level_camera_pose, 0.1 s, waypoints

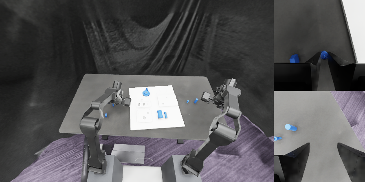R 509 724 447, 19 94 28, 84 0 -55, 50. L -145 804 519, 7 94 33, 98 -1 -19, 10. Camera 844, -2 78 62, 100 2 0
R627681362519594528584500445050 L464701380507594533598499481010

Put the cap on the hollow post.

R627681362519594528583500445049 L464700380507594533598499482004
